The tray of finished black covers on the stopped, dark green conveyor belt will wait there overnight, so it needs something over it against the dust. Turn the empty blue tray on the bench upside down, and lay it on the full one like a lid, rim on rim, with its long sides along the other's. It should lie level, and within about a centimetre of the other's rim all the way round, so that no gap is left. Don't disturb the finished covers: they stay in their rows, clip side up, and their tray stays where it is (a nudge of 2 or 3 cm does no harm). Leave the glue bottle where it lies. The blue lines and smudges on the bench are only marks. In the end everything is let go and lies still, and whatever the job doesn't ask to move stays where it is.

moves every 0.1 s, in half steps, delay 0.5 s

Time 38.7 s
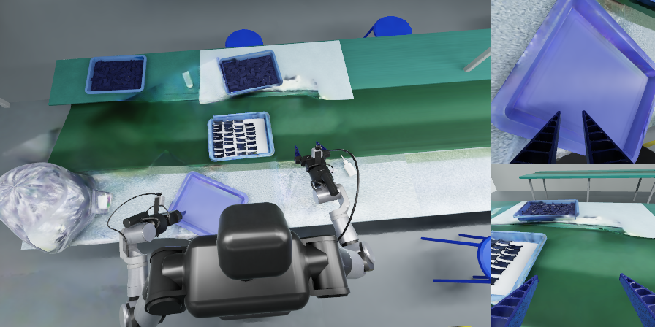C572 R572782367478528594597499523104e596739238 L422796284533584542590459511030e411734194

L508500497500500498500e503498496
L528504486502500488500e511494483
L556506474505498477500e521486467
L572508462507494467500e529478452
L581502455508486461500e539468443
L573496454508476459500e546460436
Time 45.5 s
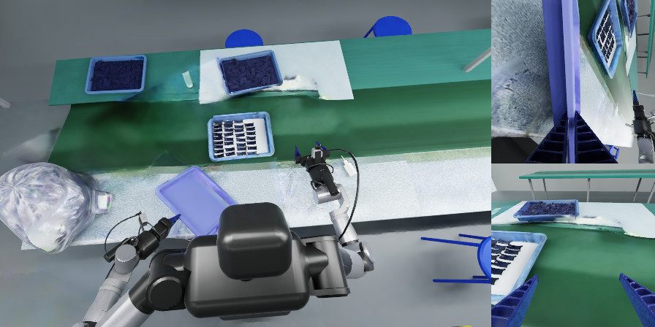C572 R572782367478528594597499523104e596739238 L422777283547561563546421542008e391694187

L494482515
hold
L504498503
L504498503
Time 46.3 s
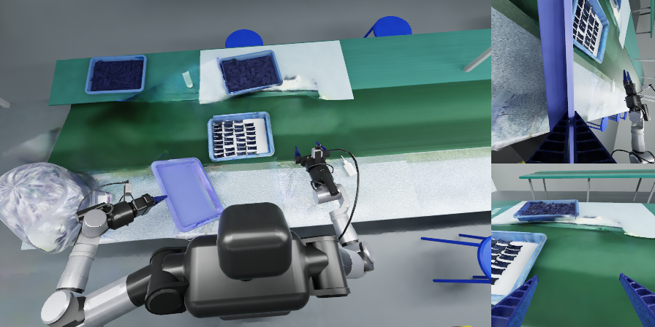C572 R572782367478528594597499523104e596739238 L413761297561561551555422529008e380691205

hold
hold
L500500502500508500493
L499500506500516500493
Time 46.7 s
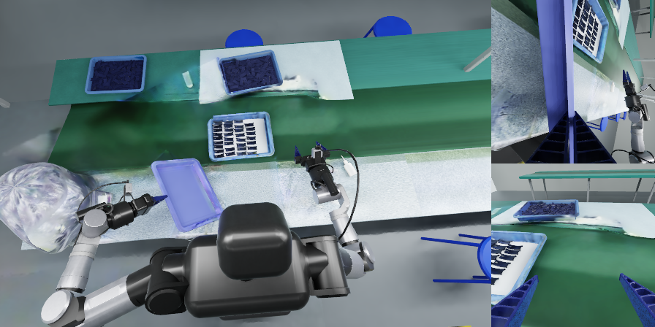C572 R572782367478528594597499523104e596739238 L414761298561561551555421528007e379691206

L499500510500524502493
L501498510500530502493
L502494512500536502493
L502492514500538502493
L504488517499540504493
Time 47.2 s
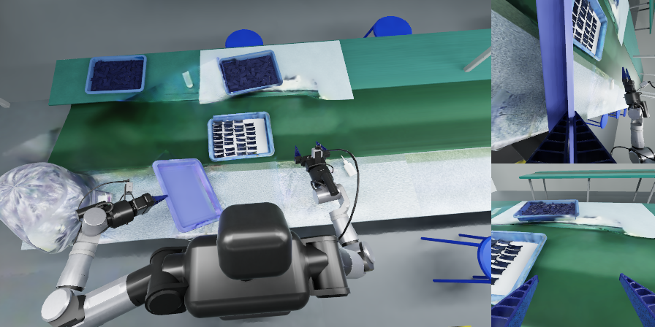C572 R572782367478528594597499523104e596739238 L414760298564561547556421525008e378692209

L508486515499540506493
L514480516501540506493
L518476517501542506493
L522472517503542510493
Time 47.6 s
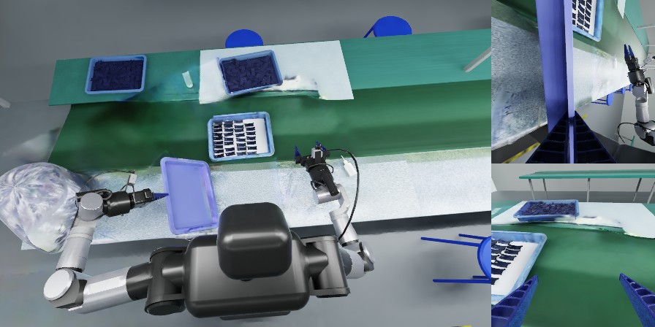C572 R572782367478528594597499523104e596739238 L415759300573561529562422510007e376693223

L528468518504540513493
L534464517506538515493
L538464518507536519493
L544462518511534522493e515466553
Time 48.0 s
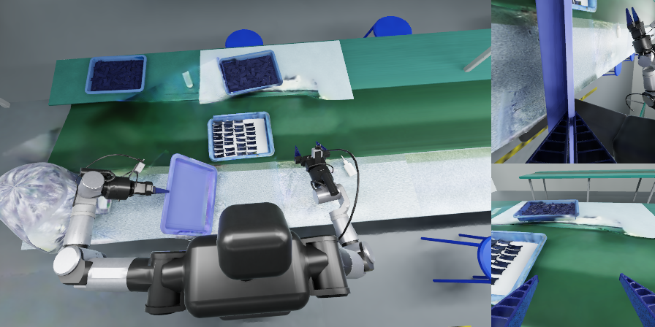C572 R572782367478528594597499523104e596739238 L418755302576565506565425491007e377696239

L550460519513534524493e515460551
L549464523516530527493
L553466526520528527493
L553472528522524529493
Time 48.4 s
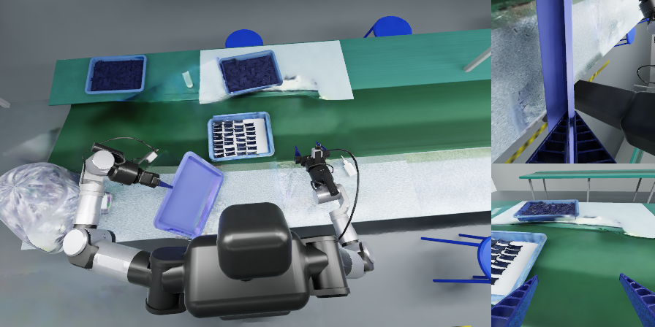C572 R572782367478528594597499523104e596739238 L424748306567574488568434469007e380695253

L552474532524522530493e526462544
L552480534526520528493e526458542
L549484535528518528494
L549490535528516528493
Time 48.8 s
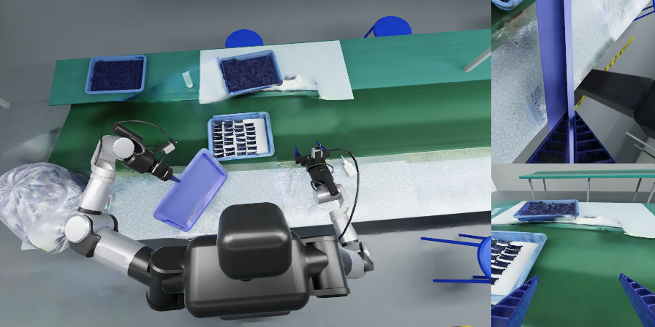C572 R572782367478528594597499523104e596739238 L434741310549586485570451448007e384689263

L549494537528516528493
L547500541530516529493
L547502541530514527493e545468539
L545508541530514527493e545466535
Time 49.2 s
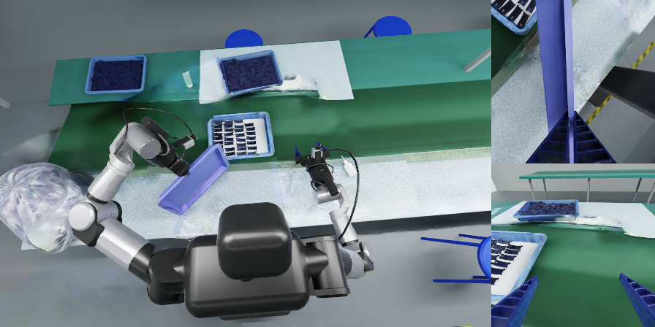C572 R572782367478528594597499523104e596739238 L445736318528596497570477432007e390684272

L542512545532514527493
L544518545533514525493
L542520545533514525493
L540526544533514525493e558492533
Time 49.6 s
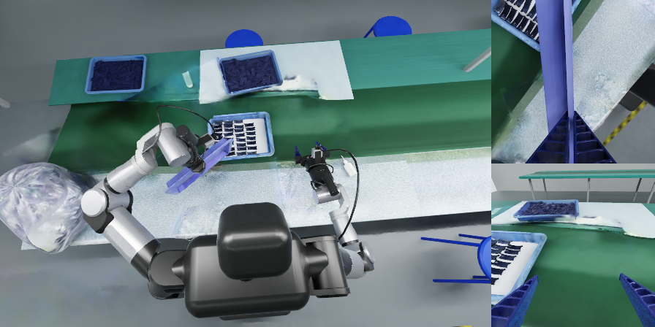C572 R572782367478528594597499523104e596739238 L455736326510598516564506424007e399681281

L540530544533514523493e560494529
L539534548533514523493
L540542546533516521493
L538548546534516519493
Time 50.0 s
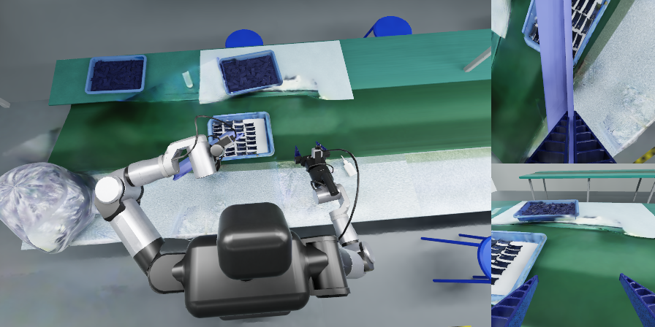C572 R572782367478528594597499523104e596739238 L463739336494592540553536424007e409678288

L536554546534516519493e560534519
L538564544532518519493e560542515
L536564546534520517493
L534574541532522513493
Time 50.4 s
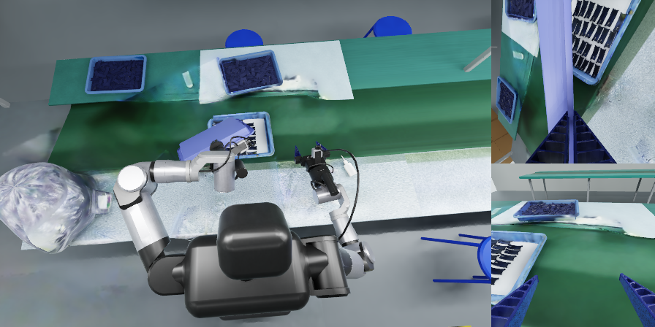C572 R572782367478528594597499523104e596739238 L473746346487577562538562431008e422681294

L533582539531522513493
L528578530525520510493
L521570523519518509493
L516554518513514506493e497576477
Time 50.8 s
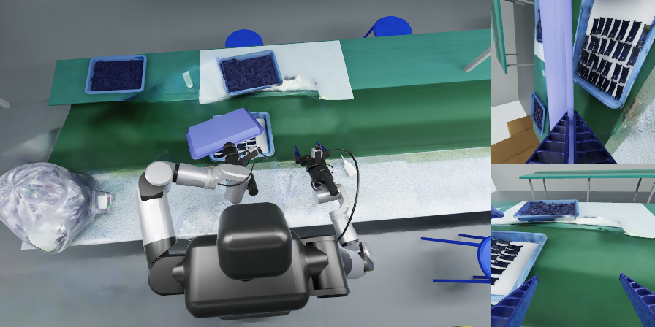C572 R572782367478528594597499523104e596739238 L482757356489557581522581445008e433690297

L512546514512512504493e486574474
L505540509508508501493
L507532505506508501493
L503514505504506501493e494526487
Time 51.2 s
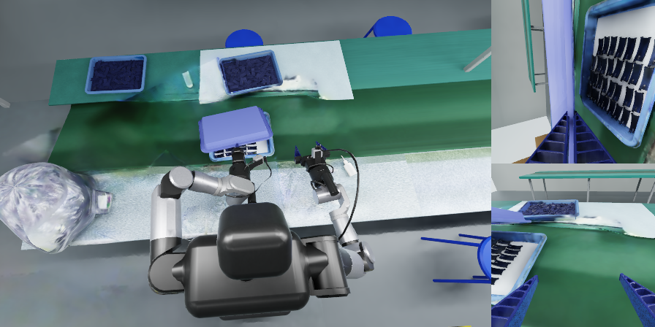C572 R572782367478528594597499523104e596739238 L489772362500541591509591459008e440703295

L498506502e489518490
L493500503
hold
hold
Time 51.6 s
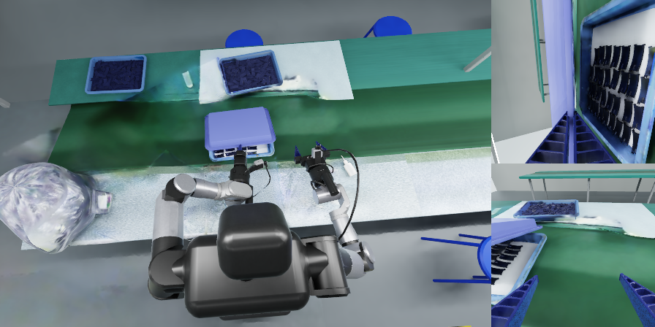C572 R572782367478528594597499523104e596739238 L492780364507536593505593464008e439713292

hold
hold
hold
hold
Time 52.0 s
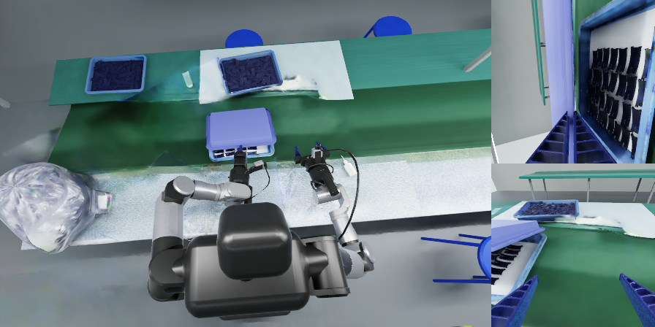C572 R572782367478528594597499523104e596739238 L492781364508536593504593464008e439715291

hold
L498518500504500501493
L494536501506500501493
L495552493
L497550492e501554466
L502558484494500499493e500558462
L499568478488498498493
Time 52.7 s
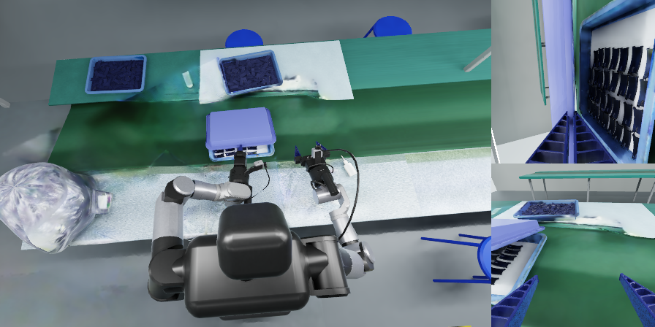C572 R572782367478528594597499523104e596739238 L492781365508533594504594466008e439717290

L502546484492500499493
L504538486494500499493
L504542486492500499493e505526477
L504542486492500499493e501528476
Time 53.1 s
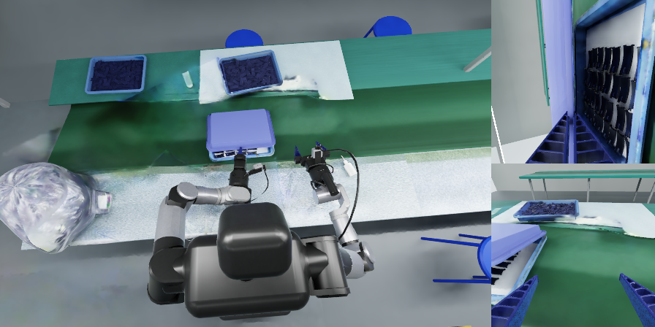C572 R572782367478528594597499523104e596739238 L491791363508533594503594467008e440724286

L502536488492498497493
L501530490494500499493
L503526490494500499493
L503524490
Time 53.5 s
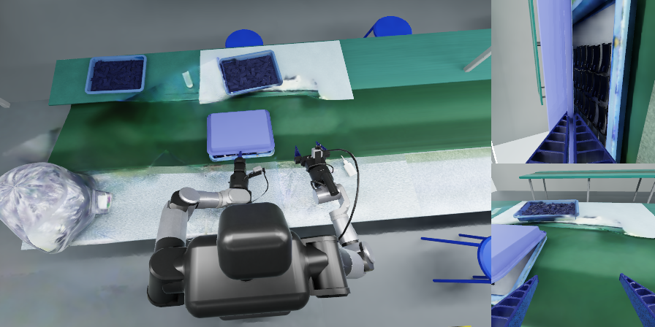C572 R572782367478528594597499523104e596739238 L492799361508537593503593463008e442729282

L503520490
L503520490494502497492
L503522490494502497492
L503524490494500499492e502514486
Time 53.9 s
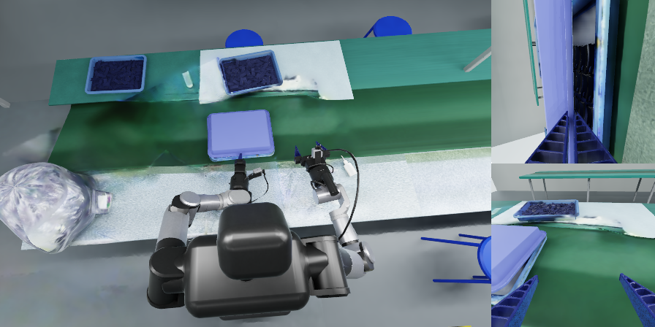C572 R572782367478528594597499523104e596739238 L491803361507539592504592461009e443732279

L503518490e502512486
L505512491
L505508493
L505508493
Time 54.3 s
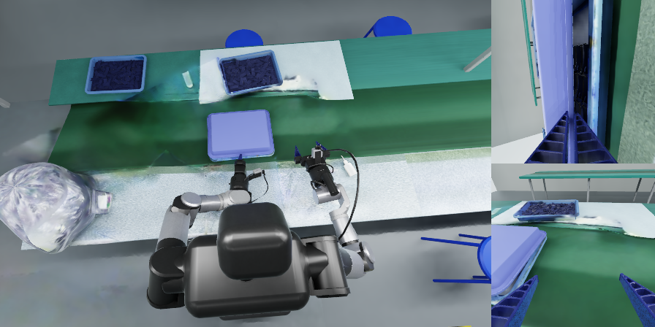C572 R572782367478528594597499523104e596739238 L491806361508540591504591459009e443733278

L505508493
L505508493
L505508493
L505506497
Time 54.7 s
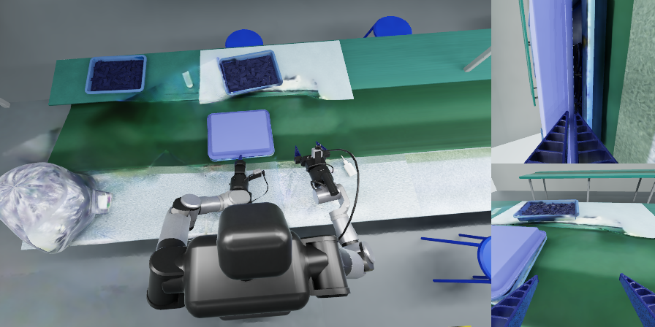C572 R572782367478528594597499523104e596739238 L491807360507541591504591459010e443735277

L502504498
hold
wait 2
L501500492500500500514
L502500486500500500511
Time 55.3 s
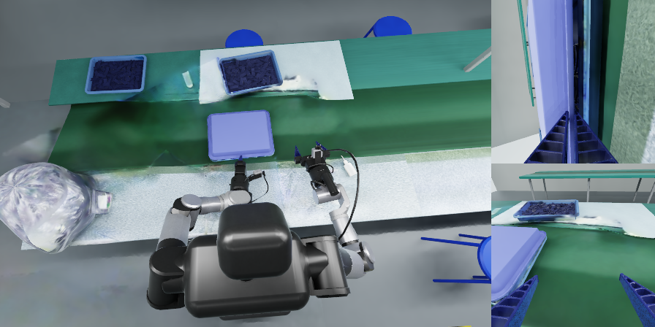C572 R572782367478528594597499523104e596739238 L492808360508542590504590458010e444735277

L502496474500500500508
L499492467
L503486454
L503480450
L506480460
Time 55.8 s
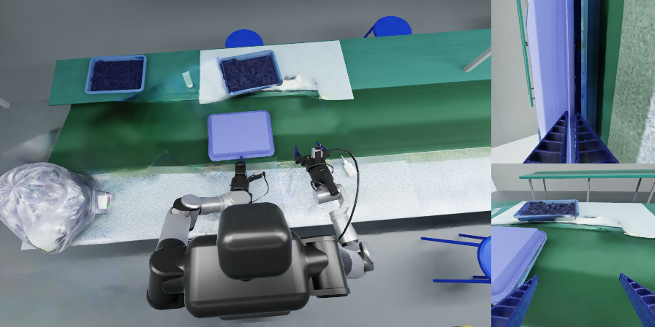C572 R572782367478528594597499523104e596739238 L493809357508543590505590457020e443735276

L506462458
L504442448e465502491
L505460464e475504490
L501486490
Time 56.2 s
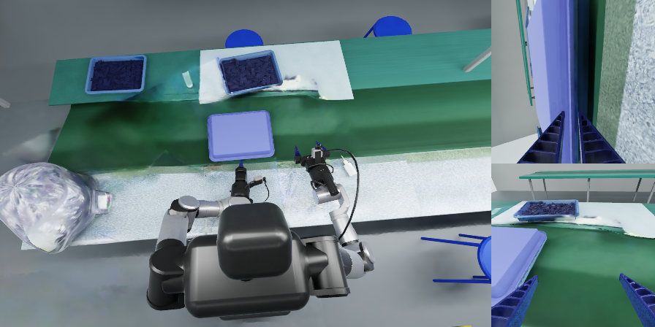C572 R572782367478528594597499523104e596739238 L493806349508543590505590457020e439736275

L493494507
L495494505
L495494505
L497496504
